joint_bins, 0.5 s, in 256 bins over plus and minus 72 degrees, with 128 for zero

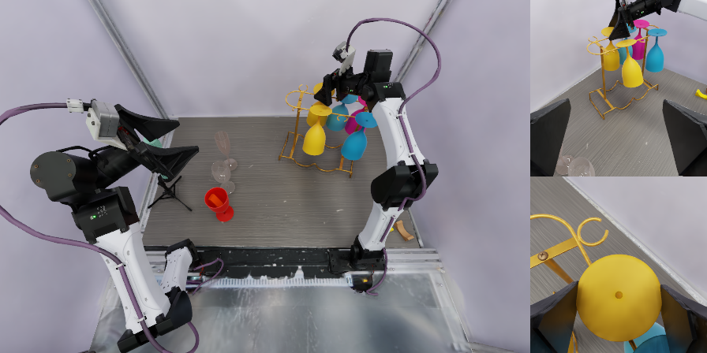R joints 3 111 122 -35 -37 -21, 526 -187 354, 69 64 -33, 70 -71 8, 75. L joints 23 46 76 -2 74 -27, 188 201 510, 61 -79 12, -79 -61 0, 87. Camera -112 13 855, 49 2 -87, 0 -100 -3

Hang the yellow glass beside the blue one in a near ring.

130 131 138 127 137 135 101 128 128 128 128 128 128 255
